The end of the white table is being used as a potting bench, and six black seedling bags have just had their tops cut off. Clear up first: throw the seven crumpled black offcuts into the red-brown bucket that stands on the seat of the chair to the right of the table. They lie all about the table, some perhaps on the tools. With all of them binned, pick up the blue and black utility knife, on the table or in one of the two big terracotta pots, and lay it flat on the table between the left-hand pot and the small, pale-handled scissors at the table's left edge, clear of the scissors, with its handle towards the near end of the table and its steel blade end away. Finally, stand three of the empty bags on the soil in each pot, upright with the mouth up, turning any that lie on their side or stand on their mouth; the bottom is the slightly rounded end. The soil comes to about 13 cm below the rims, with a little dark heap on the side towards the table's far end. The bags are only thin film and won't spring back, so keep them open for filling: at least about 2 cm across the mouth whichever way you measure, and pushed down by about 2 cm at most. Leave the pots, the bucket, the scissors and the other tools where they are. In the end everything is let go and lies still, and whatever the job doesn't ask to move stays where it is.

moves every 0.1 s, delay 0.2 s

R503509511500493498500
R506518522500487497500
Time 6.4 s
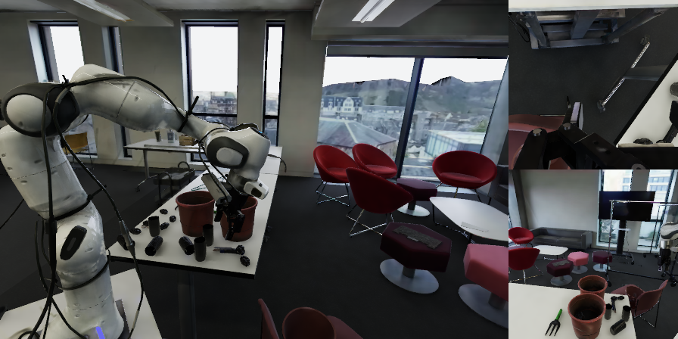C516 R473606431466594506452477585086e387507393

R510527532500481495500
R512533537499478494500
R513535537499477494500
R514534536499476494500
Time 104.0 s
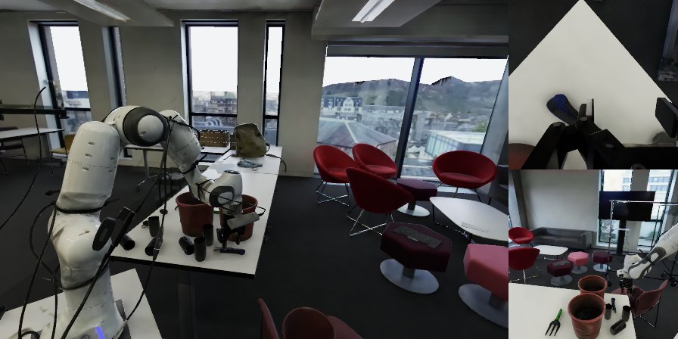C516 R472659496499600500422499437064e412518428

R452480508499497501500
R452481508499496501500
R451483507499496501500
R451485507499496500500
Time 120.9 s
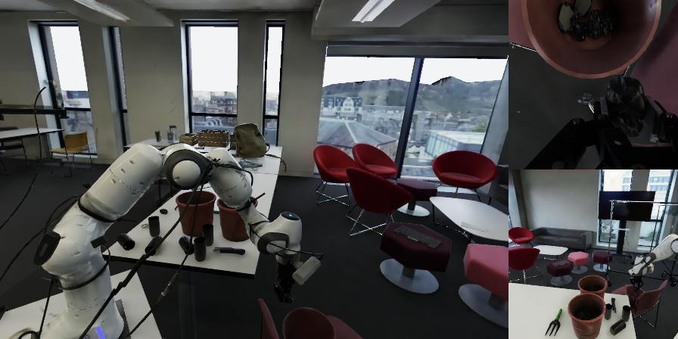C516 R536689448500600498435498424038e451547420

R554524490
R551526492502500500490
R547526495
R541522499
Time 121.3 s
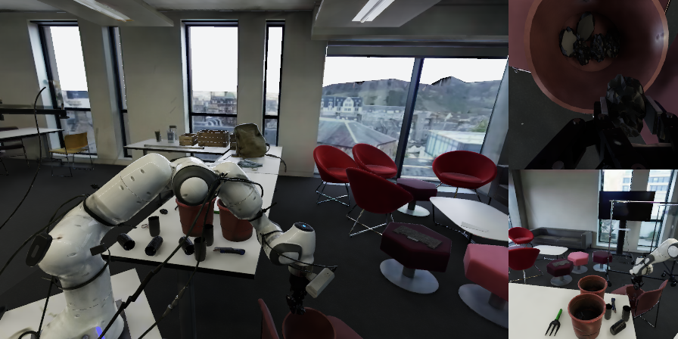C516 R547696441499600498433498426038e457558418

R534520503502498500490
R527517506
R523515508
R520512508
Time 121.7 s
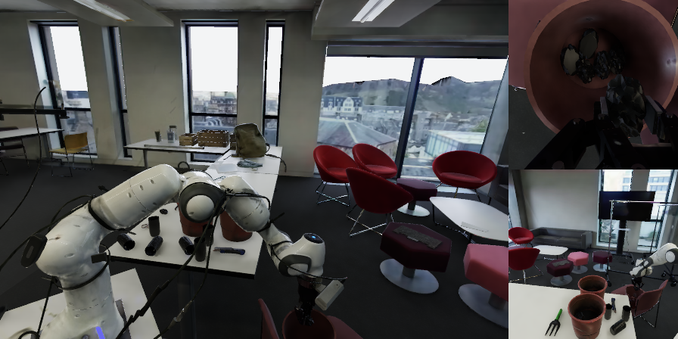C516 R553703438499600498432497427038e460567417

R519509508
R518506507
R517504507
R516504508502498500527
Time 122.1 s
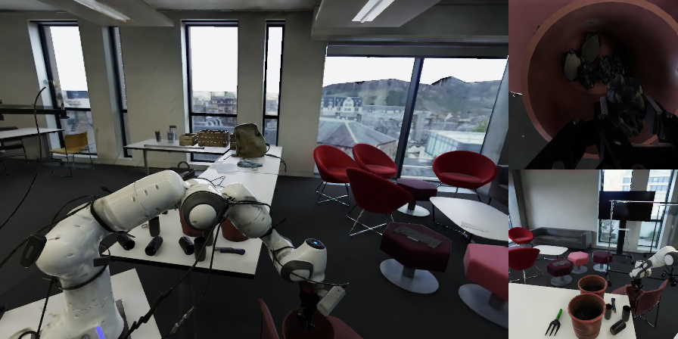C516 R555708438499600498432497427038e462572417

R515504508502498500527
R514503508502498500527
R514500508502498500519
R514498508502498500510
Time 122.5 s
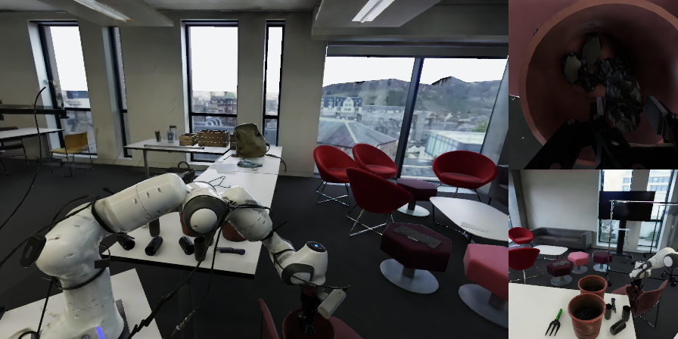C516 R555711438499600498431497427054e462575417

R514496508502498499500
R513495508502497499500
R513495508502497499500
R512495507
